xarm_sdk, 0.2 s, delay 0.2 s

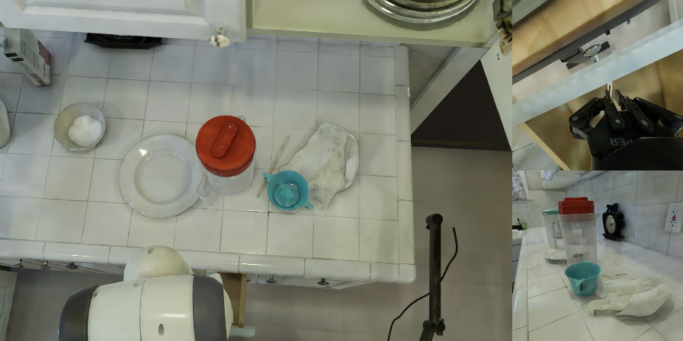R 242 41 60, -4 3 -100, 47 88 1, 20. Camera 229 -123 1378, 27 0 -96, 2 -100 0
arm.set_servo_cartesian([241.8, 41.4, 59.9, 179.6, -2.7, 152.0])
arm.set_gripper_position(189)

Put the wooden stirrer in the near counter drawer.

arm.set_servo_cartesian([240.8, 42.3, 64.6, 180.2, -3.9, 153.1])
arm.set_gripper_position(286)
